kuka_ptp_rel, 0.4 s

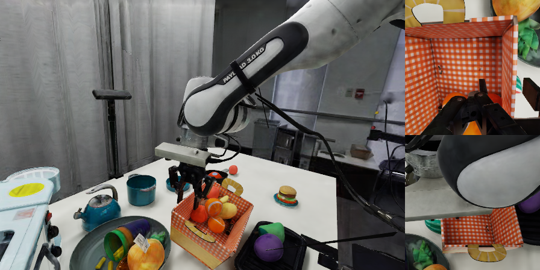R joints -2 24 5 -111 7 135 78, 617 46 144, -1 13 -99, 99 16 1, 48. Camera 317 446 486, 53 -80 -27, -82 -57 7

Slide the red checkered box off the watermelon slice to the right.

PTP_REL {A1 -0.22, A2 -0.10, A3 0.23, A4 -0.18, A5 0.04, A6 0.26, A7 -0.25}
GRIP(48.0)
